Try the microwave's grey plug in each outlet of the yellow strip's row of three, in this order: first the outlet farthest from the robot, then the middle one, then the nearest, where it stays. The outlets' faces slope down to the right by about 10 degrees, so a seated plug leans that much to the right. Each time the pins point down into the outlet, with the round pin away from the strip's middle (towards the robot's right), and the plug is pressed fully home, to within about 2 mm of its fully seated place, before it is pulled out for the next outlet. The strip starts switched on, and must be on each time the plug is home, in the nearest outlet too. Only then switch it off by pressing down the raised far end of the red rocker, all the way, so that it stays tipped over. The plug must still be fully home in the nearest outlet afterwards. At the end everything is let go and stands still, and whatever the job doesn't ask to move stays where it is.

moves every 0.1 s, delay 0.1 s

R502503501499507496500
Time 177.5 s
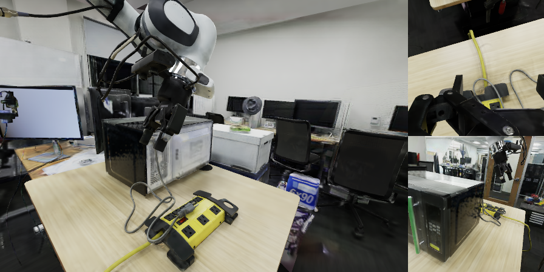C514 R468532340466585460437511577089e395431309

R504507503498515493500
R505510504497521490500
R505512505497524489500
R504514506497526488500
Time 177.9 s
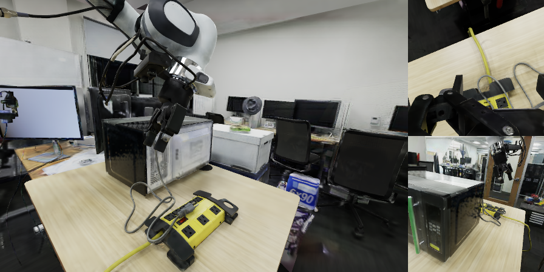C514 R470534340467586462447517583089e395431309

R503514506497527488500
R503513506497527488500
R503513507497527488500
R503512507497527488500
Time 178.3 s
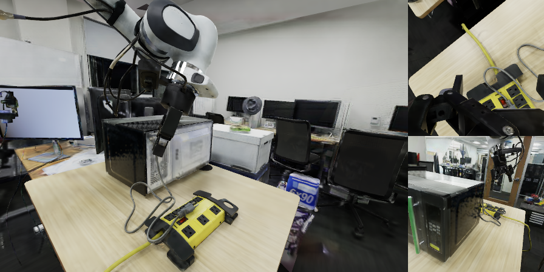C514 R472537341469589466472526592089e395431309

R502512507497527488500
R502512507497527488500
R502512506497527488500
R502512506497527488500
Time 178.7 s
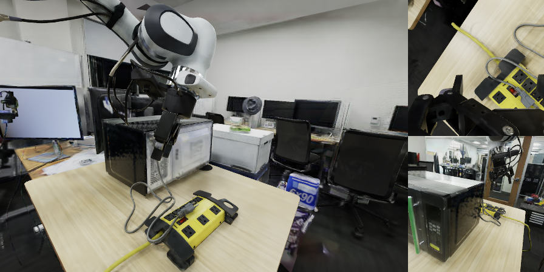C514 R474541343473591470499531595089e395431309

R502512506497527488500
R502512506498527488494
R502512506498527488495
R501511505498527488494
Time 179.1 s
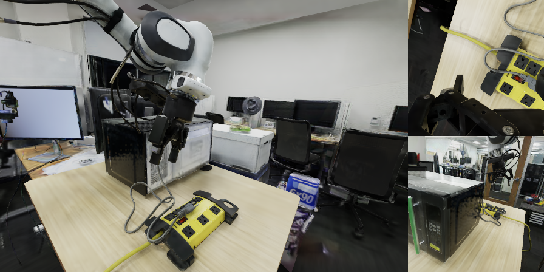C514 R476544344477594473527533590085e394431310

R501511505498527488500
R501511505498528489495
R501511505498528489500
R502511505499528490495
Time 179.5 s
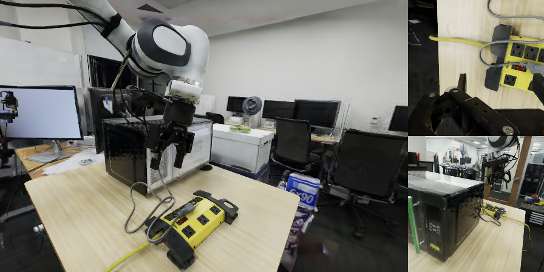C514 R478548346482595475553531579079e394431310

R503511505500528490500
R503512505500528491495
R503513505500528491500
R503513505501528492495
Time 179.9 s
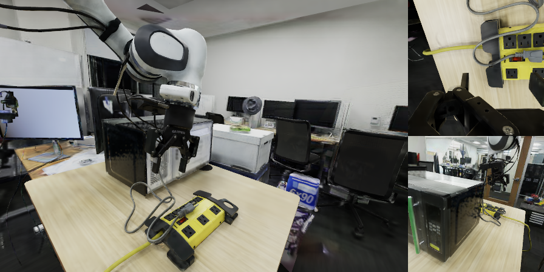C514 R479550347486597478575525562074e393431311

R503513506501528492500
R503513506502529492495
R503513506502529492500
R503513506503529493500
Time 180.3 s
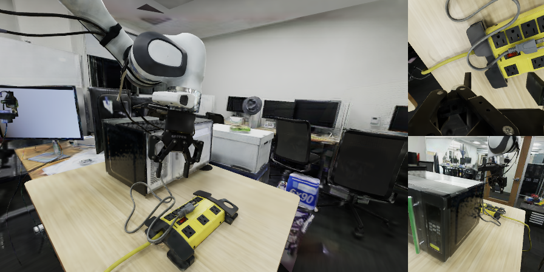C514 R481554348490598482590517539068e394432312

R503513506503529493500
R503512505503529493495
R503512505503528493495
R503512505503528493493
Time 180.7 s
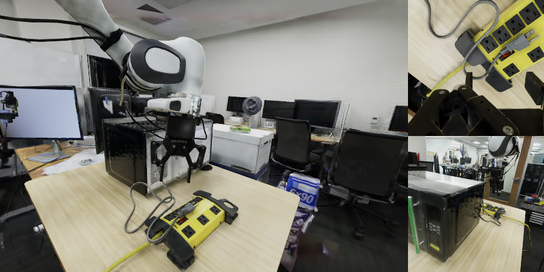C514 R483557350493599486599509513064e394432313

R503512506503528493500
R503513506503529492495
R504513506503529492500
R503513505503529493495
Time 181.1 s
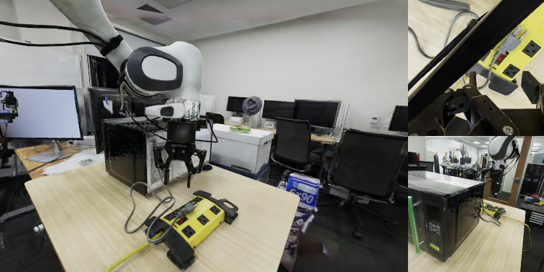C514 R485561351498599490599501486058e394433315

R503512505503529493500
R504511505503527493495
R504510504503525494500
R502509504503521495500
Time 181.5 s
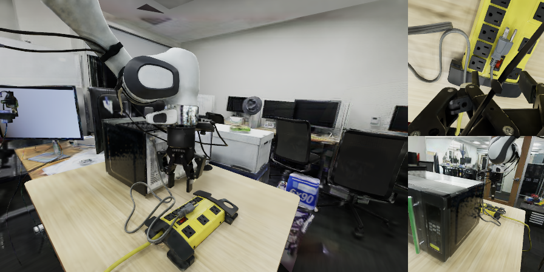C514 R486564353503600492592494461052e394434317

R502509503502520495500
R503509503502521495500
R502508504502520495500
R501506503502514496500e493504513
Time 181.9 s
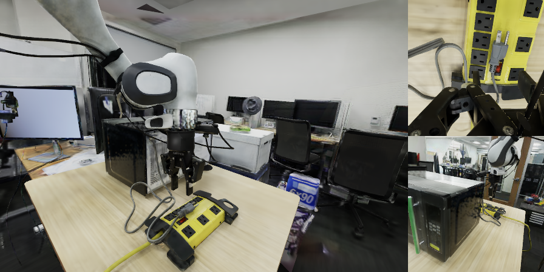C514 R487566354506599492582490444051e394435319

R500504502502509498500e493503511
R499502501502505499500
R499501501501503499500
hold
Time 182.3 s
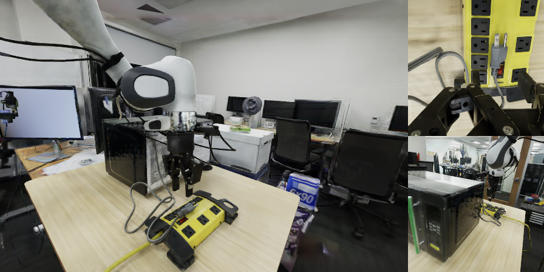C514 R488567354508599492577489437051e393436322

hold
hold
hold
hold
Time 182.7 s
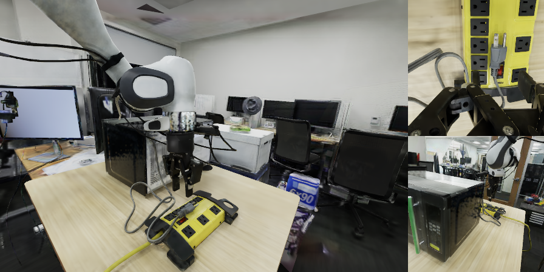C514 R488567354508599493576489436051e392436322

hold
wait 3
R506512498
R513525496
R514534495
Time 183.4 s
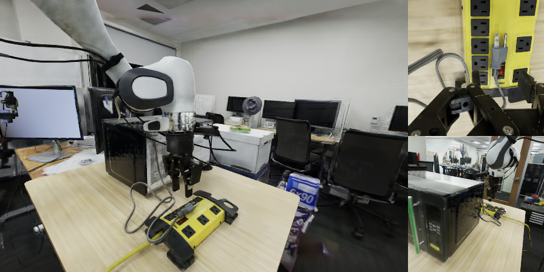C514 R488568354509599493575489435051e393437323

R514540495e517527525
R513536498e514526524
R512529501499497500500
R511520502499496500500
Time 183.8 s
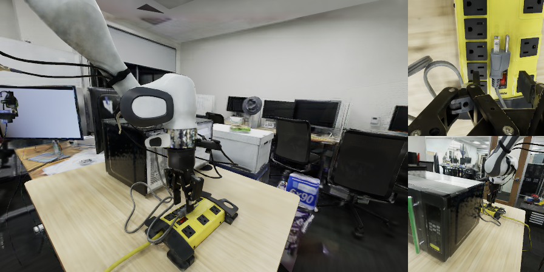C514 R489579352508599493574489434051e396442328

R509514503499496500500
R508508504500497500500
R507504504500497500500
R506502504500497500500e499507509
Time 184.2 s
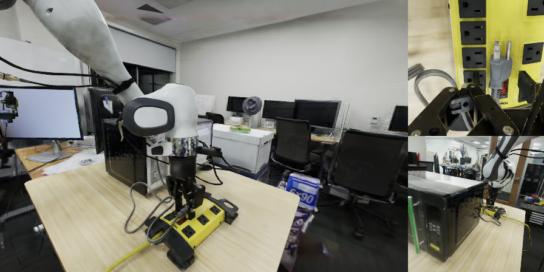C514 R490583352509599492574488434051e397445331

R505501504500497501500e498507509
R505501504500497501460
R504502503500496501460
R503502502500497501460
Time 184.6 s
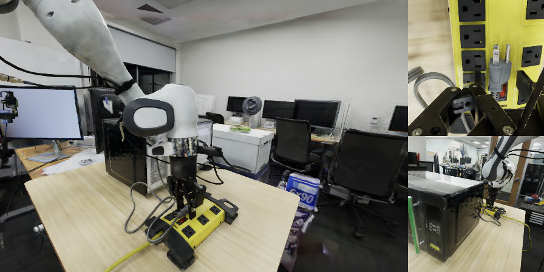C514 R491583353510599493575488435042e396446332

R502503499499498501463
R501504497499500501473
R500503497499500501474
R500497497499500501474e495502506
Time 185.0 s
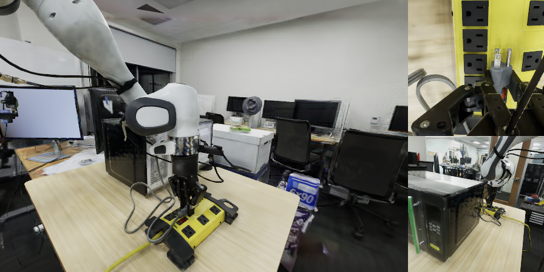C514 R492582353509599493576488436025e396447333

R500491497499500500474e492499504
R499481493
R497472491
R495475494
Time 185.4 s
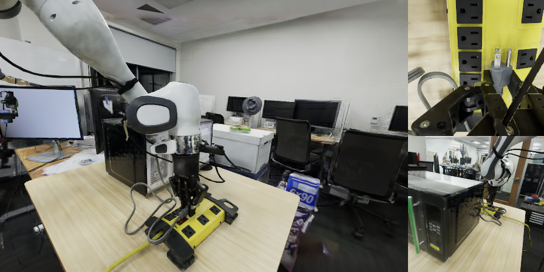C514 R493581352509599491576487436025e395447334

R493479497
R490484500
R489488501
R489489501
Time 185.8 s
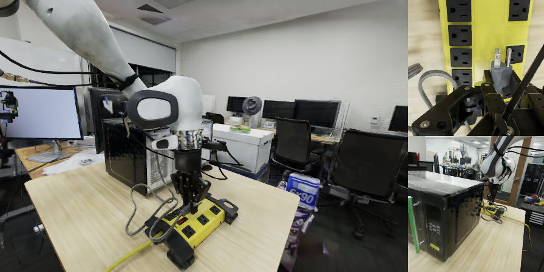C514 R494578350510599491576486436025e394446334

R489489501
R490489500
R492490500
R495493500
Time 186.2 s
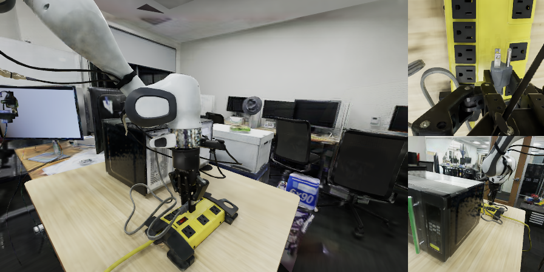C514 R492577351509599492576488436025e393445333

R497496500
hold
R501502500
R502503501
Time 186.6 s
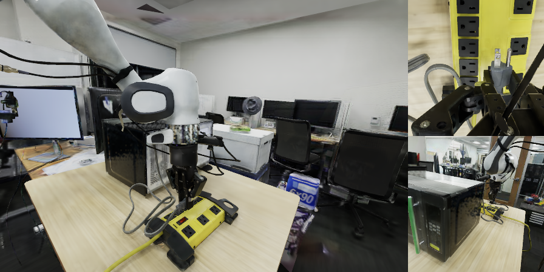C514 R491574350509599493577489437025e392442330

R502503501
R503503501
R503503501
R503503501
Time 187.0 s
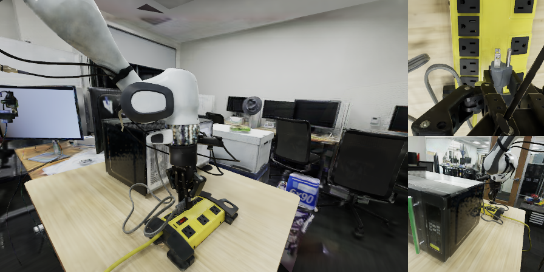C514 R490575350509599493576489436025e392442330

R503502500
R504502500
R504502500
R504501501
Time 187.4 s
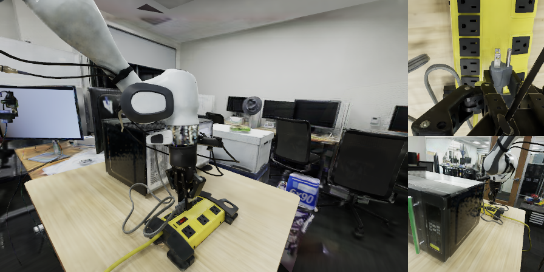C514 R490575350508599492576489436025e392442331

R504500501
R504500501
R503499501
R502500500
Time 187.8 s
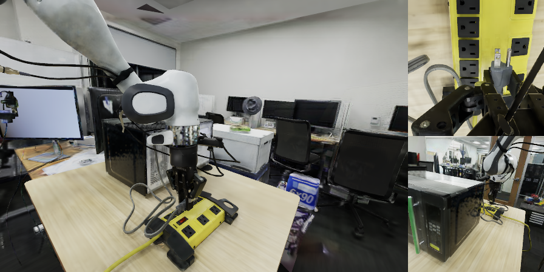C514 R491575351509599492576488436025e392443331

hold
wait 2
R495500485500500505490
R489501471500500509490
R483501459500500513490
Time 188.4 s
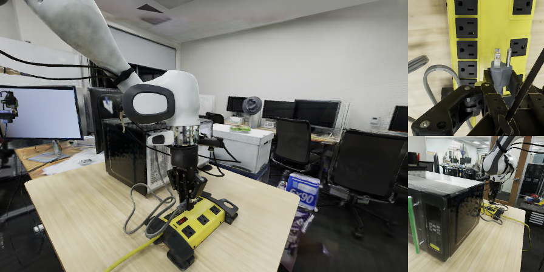C514 R491575349508599492576488436025e393443331

R484499466500499511490
R480497466501498512490
R475496465501497514490
R471495461502497516490
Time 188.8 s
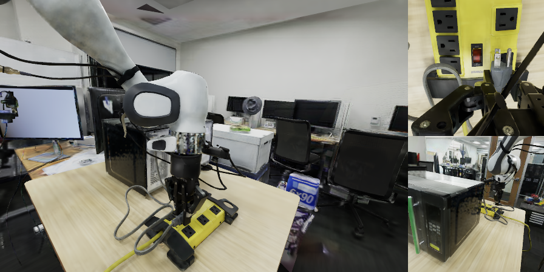C514 R490577338499599490575494434025e396443328

R475494469502497512490
R475494467502497513490
R472494465502497514490
R470496460502497516490
